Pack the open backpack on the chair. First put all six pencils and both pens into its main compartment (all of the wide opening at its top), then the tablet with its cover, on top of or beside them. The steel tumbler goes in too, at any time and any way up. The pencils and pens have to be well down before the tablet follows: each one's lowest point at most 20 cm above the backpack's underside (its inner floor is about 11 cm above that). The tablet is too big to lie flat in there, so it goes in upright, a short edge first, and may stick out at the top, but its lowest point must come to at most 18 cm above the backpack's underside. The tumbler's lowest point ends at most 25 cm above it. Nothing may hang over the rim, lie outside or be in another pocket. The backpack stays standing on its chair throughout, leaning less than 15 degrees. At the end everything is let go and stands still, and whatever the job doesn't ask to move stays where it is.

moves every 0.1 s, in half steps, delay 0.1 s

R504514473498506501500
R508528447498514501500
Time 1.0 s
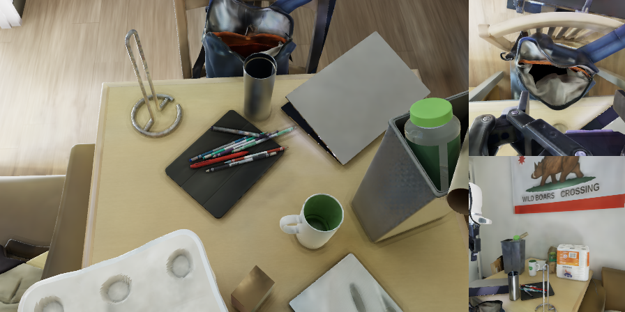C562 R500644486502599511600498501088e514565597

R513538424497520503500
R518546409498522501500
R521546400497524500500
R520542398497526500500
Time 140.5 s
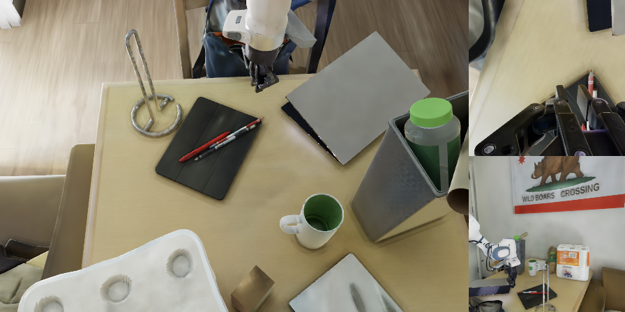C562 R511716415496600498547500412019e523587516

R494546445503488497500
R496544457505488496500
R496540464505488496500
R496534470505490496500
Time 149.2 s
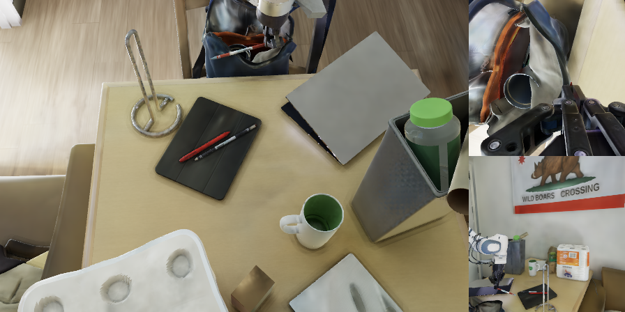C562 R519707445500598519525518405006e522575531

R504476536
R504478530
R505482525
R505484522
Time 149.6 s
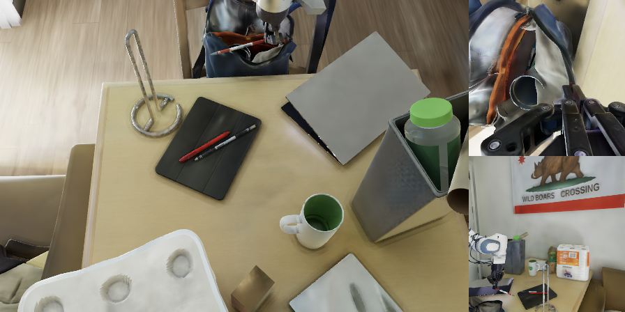C562 R519706447501598519524519405006e522574532

R504484520
R503486516
R502488512
R502492506
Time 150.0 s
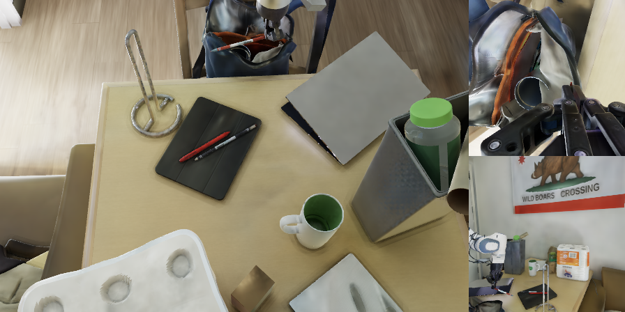C562 R519704449502598520524519405006e521573534

hold
hold
R500504497
R500504497
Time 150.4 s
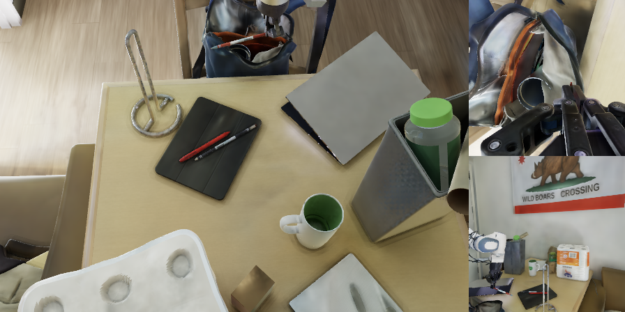C562 R519703450502598520524519405006e521572535

R500504497
R502504496
R502504496
R502504496
R502504496
R502504496
R505498525504508499494
R509490555509514498494
R512482581512520498494
R515488597513524497494
R517496605515526496494
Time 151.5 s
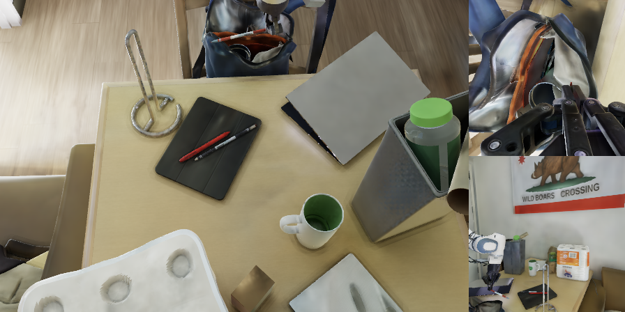C562 R520704456503597525518524405006e521571537

R517504608513526494494
R516526598510526490494
R516544588507524486494
R513550569503522485494
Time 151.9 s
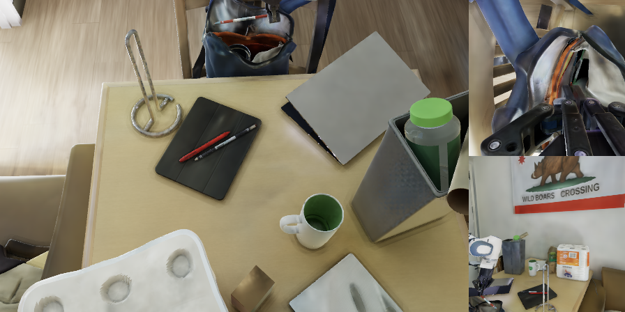C562 R522707470509594532507531405006e519569541

R507566543495518481494
R504578523490512475494
R496592508484508472494
R491574502488504479494
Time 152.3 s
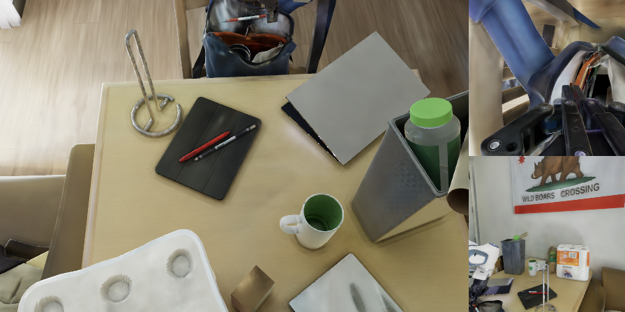C562 R525716478521593531501531405006e519569540

R490578498486504480494
R495582494485504479494
R498592491481504474494
R493578495485502479494
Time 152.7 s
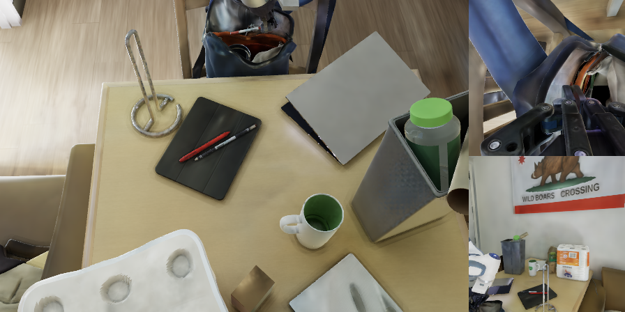C562 R525727478533591525500526403006e519574532

R491584495486500483494
R494586489486500483494
R496588483486500483494
R496576483489500486494
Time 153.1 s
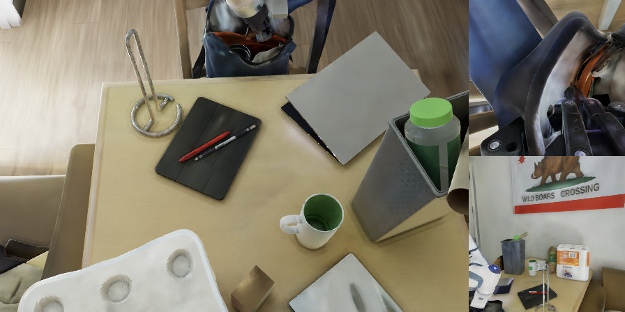C562 R525739479542589519500521402006e518580524

R493572482490500490494
R496564485492498494494
R498560491495498497494
R498554491
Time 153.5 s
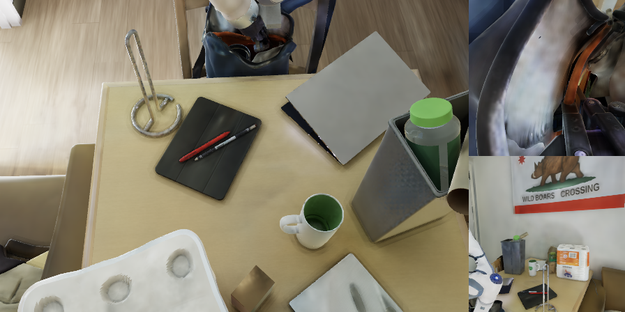C562 R525747478547587516500519402006e516586516

R498544488
R497536487494498499494
R496530485493498498494
R493528485493498498494
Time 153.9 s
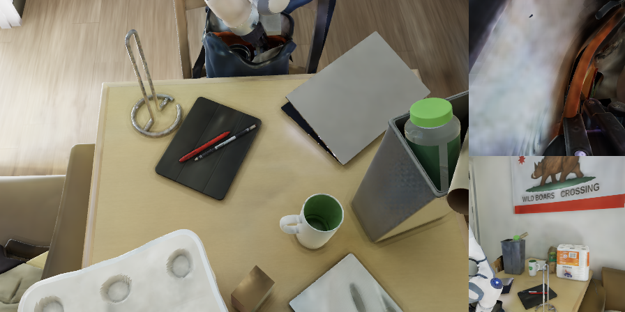C562 R525753478547587517500519402006e516591512

R493528485493500498494
R494526487494500499494
R494520487494500499494
R495514488493500501494
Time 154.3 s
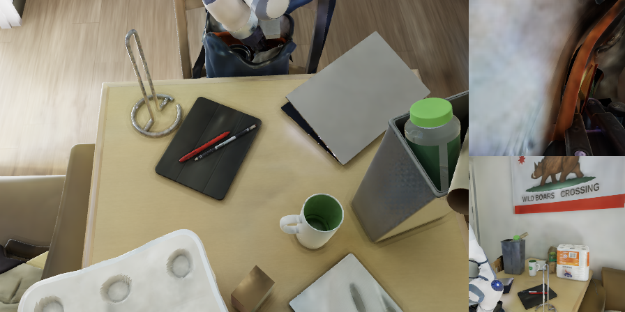C562 R525756478547586517500519402006e515593510

R495510488493500501494
R495506488493498501494
R495506491494498499494
R496504493
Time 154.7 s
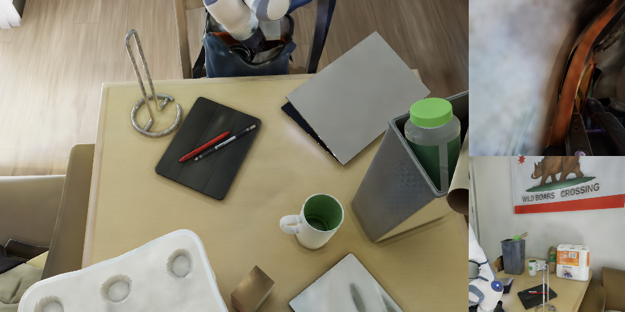C562 R525757477547587516500518402006e515594510

R496504495
R497504497
hold
hold
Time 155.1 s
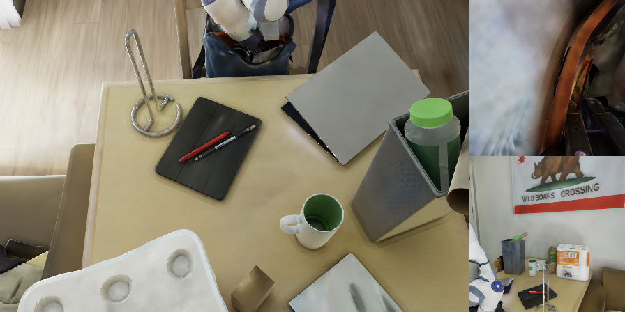C562 R524758477547587515501517401006e514594509

hold
hold
hold
hold
R498498501500500500514
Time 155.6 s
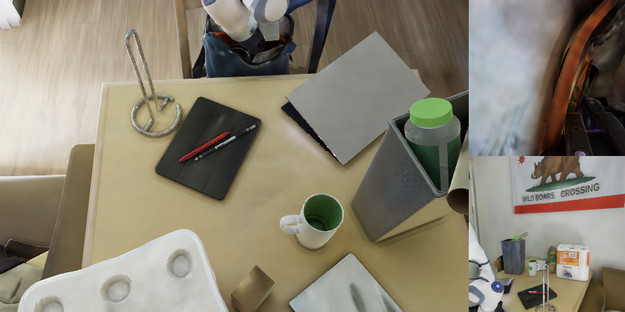C562 R524758476547587515501517401006e514594509

R498498501500500500513
R498498501500500500512
hold
hold
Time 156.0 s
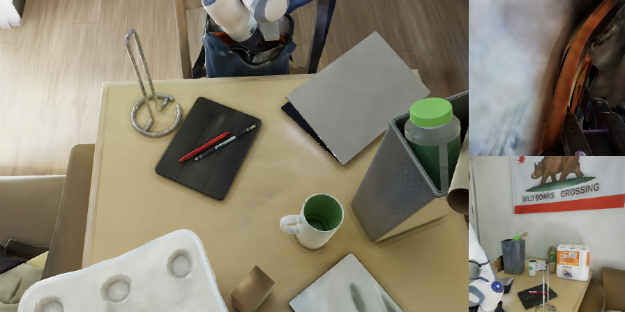C562 R524758476547587515501517401019e514594509

hold
hold
hold
hold
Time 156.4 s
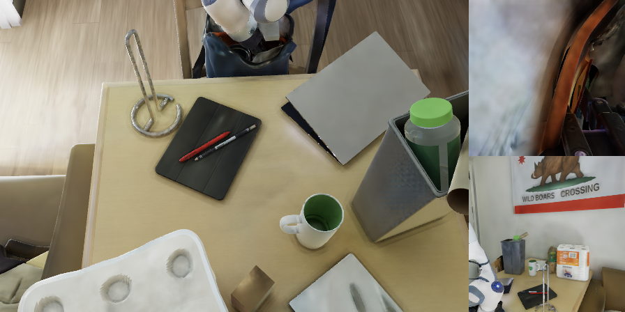C562 R524758476547587515501517401019e514594509

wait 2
R497452500
R494404499
R493360498
R495330504501498502500
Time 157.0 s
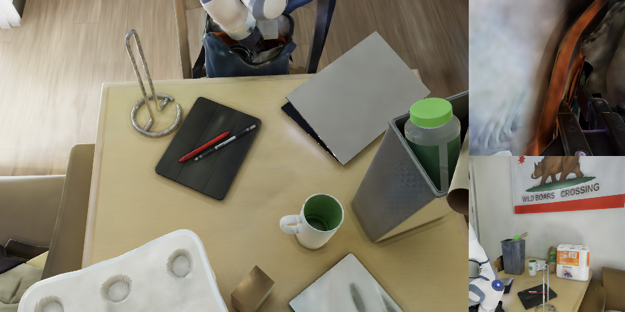C562 R523754475547587514501515401019e514591512

R498330507501496507500
R500342510499492511500
R504370507497484521500
R503394503492478528500
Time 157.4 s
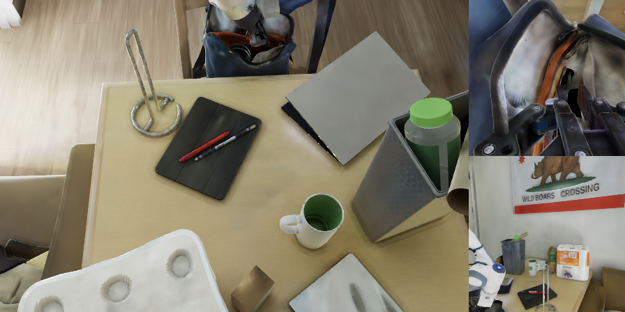C562 R520732471543589512504511401019e514578526

R500414497490474535500
R497426490486472540500
R493432485483472542500
R491434479480472542500
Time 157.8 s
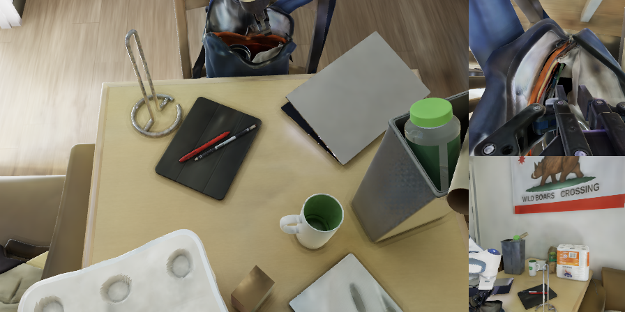C562 R520720468527596511518506402019e516570538

R488438473481474539500
R486442467481474537500
R483452452482478535500
R480464438483480532500
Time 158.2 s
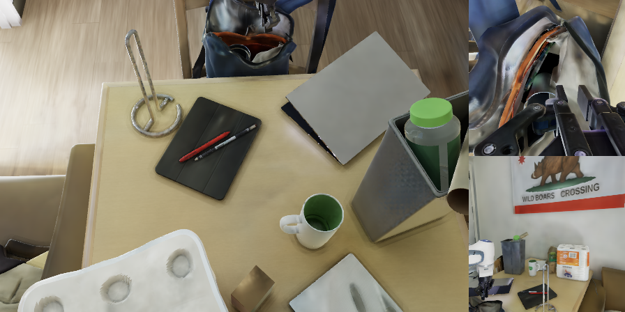C562 R519712462507600504532502405019e516567545

R479480421486484527500
R476492408488486523500
R478502417493490519500
R476516411494492518500
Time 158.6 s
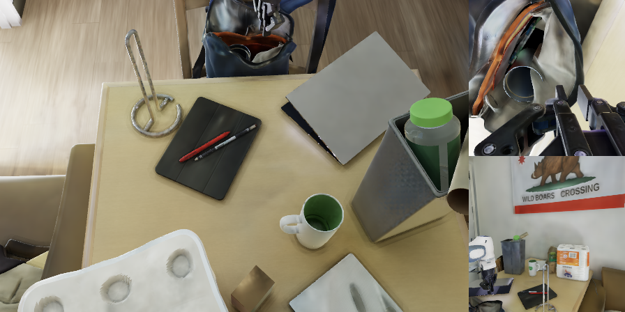C562 R517707455497600497541499409019e517567546

R476524405496494517500
R476528395496494517500
R473532390497494515500
R472534385496494514500
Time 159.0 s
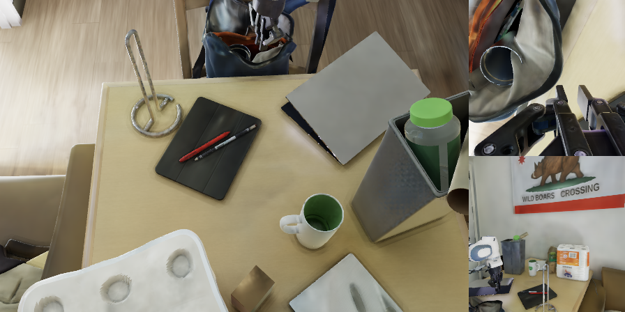C562 R514709442492599494544498410019e520571537

R470536385497492513500
R474532410499494511500
R473532411500494510500
R476530408500492510500
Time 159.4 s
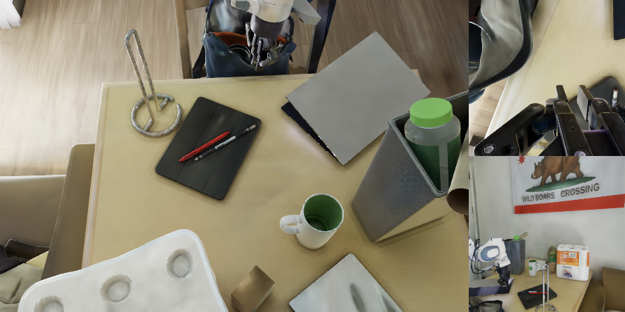C562 R511712428487599491545498411019e522577527

R474530400500492510500
R479526419501494507500
R481530417501494507500
R482530416502494506500
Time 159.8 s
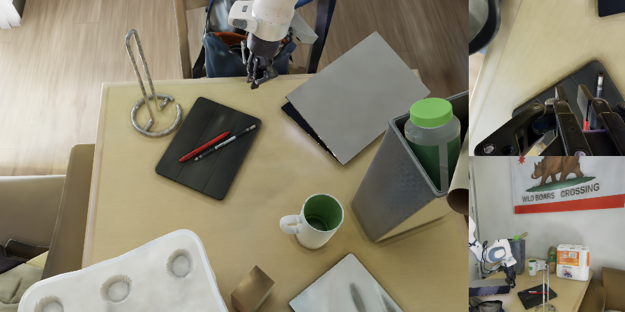C562 R507715416484598489547497412019e524584519

R484530415504494507500
R485528419504494505500
R489532431502494506500
R492534444502492506500
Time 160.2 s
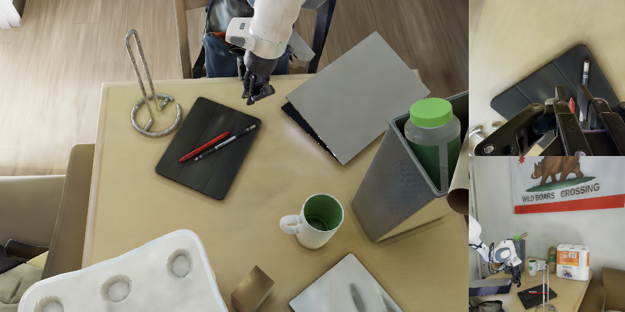C562 R505717407482597487549498413019e524590513

R496534454502492506500
R498530463502494506500
R496526467502494506500
R494522471502494506500
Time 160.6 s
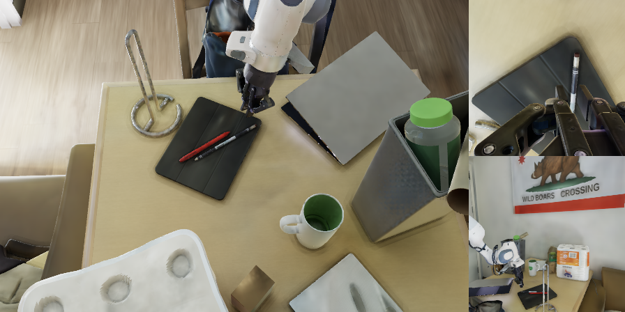C562 R504721400480597486551498414019e525596509

R492520475502494506500
R491518476501494507500
R491518476501494507500
R491514479501494507500
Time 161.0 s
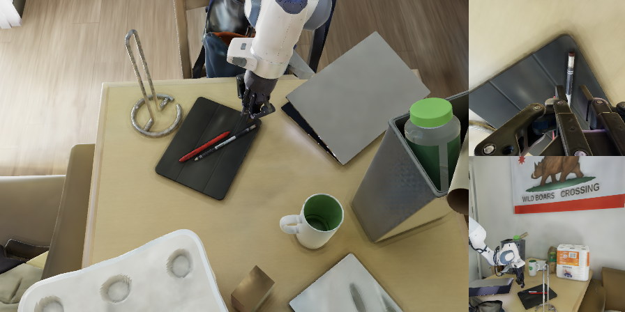C562 R504723398479597485552499415019e525599507

R490510482501496507500
R489508486502496506500
R491506489501496504500
R491506492501496504500
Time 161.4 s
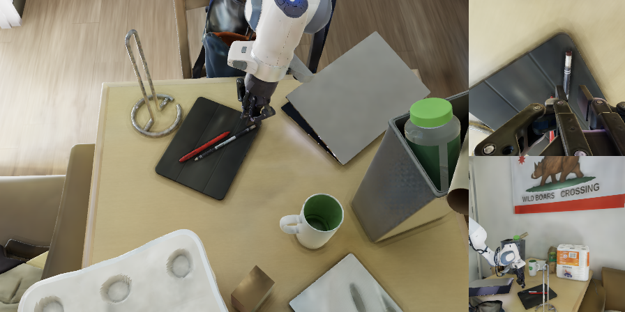C562 R504724397478596485553499415019e525600506

R491506492502496506500
R494506492
R496504495
hold
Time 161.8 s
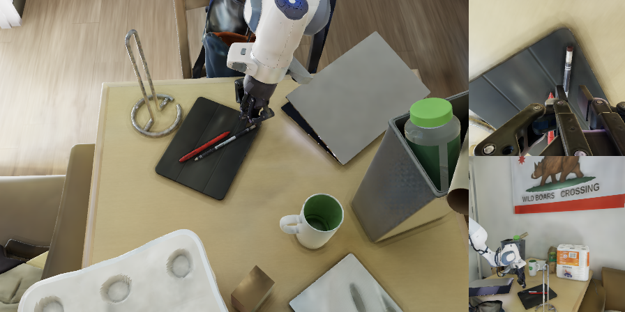C562 R503725395477596485554500416019e525601505

hold
R504498502
R504498502
R504500502
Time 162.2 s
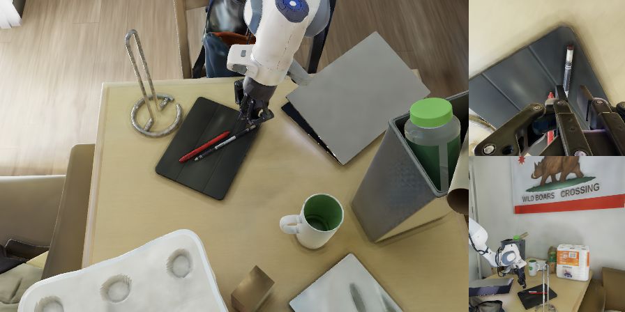C562 R503725395476596485555501416019e525602505

R503500503
hold
hold
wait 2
R515510511
